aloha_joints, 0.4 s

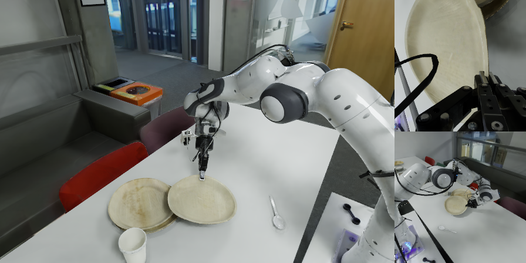R joints -4 55 -14 -77 41 88 105, 584 -11 64, -40 63 -66, 51 -45 -73, 5. Camera 131 591 727, 53 -67 -51, -78 -62 0
[-0.077, 0.960, -0.241, -1.336, 0.715, 1.536, 1.829, 0.06]

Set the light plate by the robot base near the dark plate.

[-0.094, 0.970, -0.224, -1.385, 0.806, 1.600, 1.884, 0.00]
